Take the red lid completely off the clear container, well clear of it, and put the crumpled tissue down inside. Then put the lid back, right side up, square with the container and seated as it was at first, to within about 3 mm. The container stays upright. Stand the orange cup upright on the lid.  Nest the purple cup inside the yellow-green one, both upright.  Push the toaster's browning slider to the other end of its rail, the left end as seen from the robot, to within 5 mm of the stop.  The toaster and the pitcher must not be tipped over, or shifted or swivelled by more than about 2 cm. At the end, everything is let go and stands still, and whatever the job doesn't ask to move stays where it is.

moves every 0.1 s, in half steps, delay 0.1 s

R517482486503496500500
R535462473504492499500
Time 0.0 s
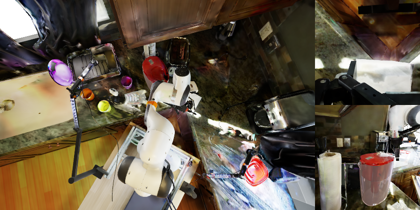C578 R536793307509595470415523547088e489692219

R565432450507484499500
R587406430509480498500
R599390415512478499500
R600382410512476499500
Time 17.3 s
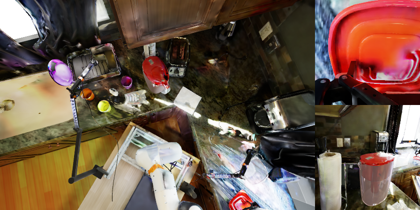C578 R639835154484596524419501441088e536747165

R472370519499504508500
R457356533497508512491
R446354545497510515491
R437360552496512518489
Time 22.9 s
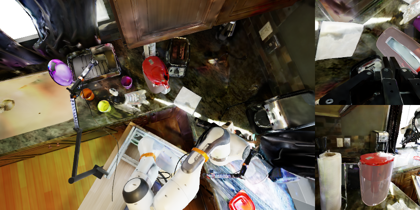C578 R557778289455573551417444506006e488704192

R497514571507504502500
R495516572507504502500
R499518577507504502500
R499524587508504501500
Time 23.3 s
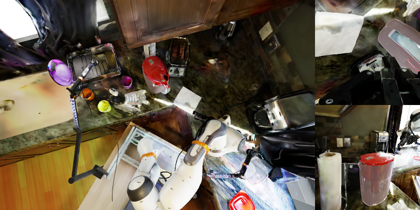C578 R555783300454571554419442507006e493701195

R500518571507502499500
R501520573507502499500
R502522577510502500500
R502526587510502500500
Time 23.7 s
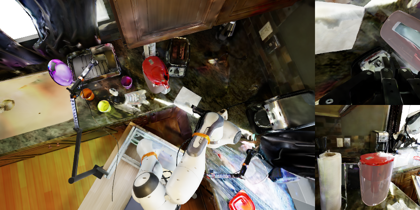C578 R554789310455570556420440510006e500698199

R501520570510498500500
R504524570510498500500
R509524577512500499500
R510526588512500499500
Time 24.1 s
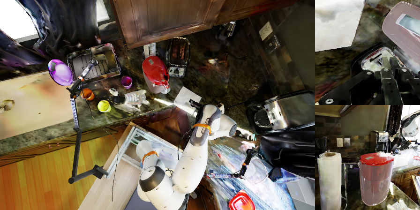C578 R552795320454568558422439510006e507695207

R511518573510498497500
R513520576510498497495
R515520582512500499495
R517524593512500499500
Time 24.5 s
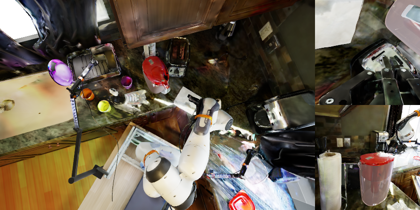C578 R551801330454566560423437510001e514693216

R517518578510498497500
R518522582509498495500
R518524588509500495500
R518528598512500496499
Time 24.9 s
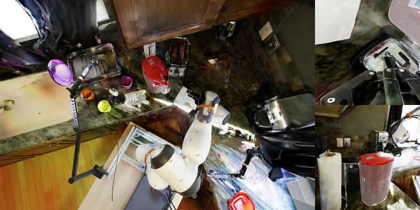C578 R550806339454563562425435510001e518691229

R517520581509498495499
R513524579508498494499
R507518578509496495499
R503514576510496497499
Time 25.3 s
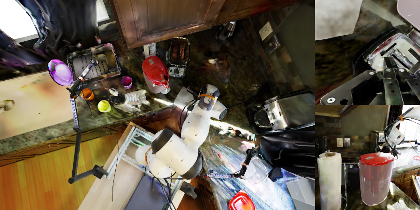C578 R550813349455563564425435511001e518691244

R504510570510496497499
R504504563510496497499
R503498556510494497499
R501494550512494496499
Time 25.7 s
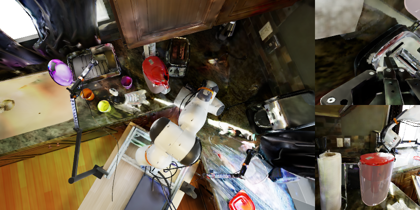C578 R549818354455563564425435512001e517693255

R498490547512494496499
R496488544510494497499
R495486542510494497499
R493484543510496497499
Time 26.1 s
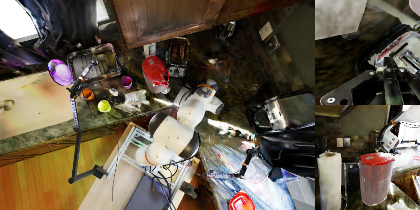C578 R549820357455562564425435511001e516694260

R495482542512496496499
R497480538511494494499
R499476534509494495499
R502474532510496497499
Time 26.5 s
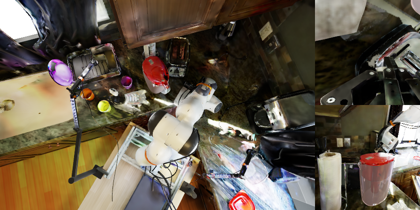C578 R548821358455563564425435511001e515694262

R501472530510496497499
R501472530510496497499
R499472528510496497499
R500476526509496498499
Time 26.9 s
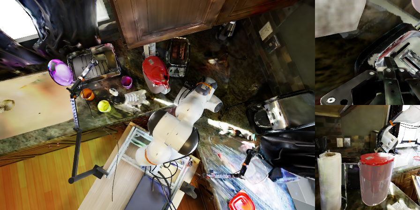C578 R548820360455562565424435510001e515694262

R499484516506496498499
R499492506
hold
hold
